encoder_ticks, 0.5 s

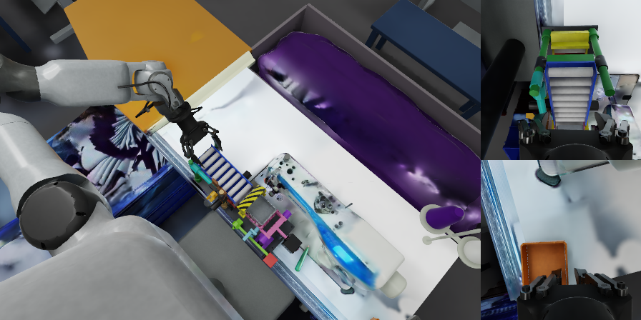R joints -3 13 -69 88 13 -22 -46, 351 -460 2, 0 3 -100, 98 -21 0, 23. L joints 146 -1 -87 -109 149 2 -56, 305 269 193, 2 -60 -80, 100 3 0, 75. Camera 137 -34 1086, 24 25 -94, 73 -69 0
2014,2195,1265,3053,2200,1801,1521,23,3709,2040,1054,809,3742,2069,1413,75

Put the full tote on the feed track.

2013,2196,1264,3052,2201,1801,1523,0,3709,2040,1054,809,3742,2069,1413,75
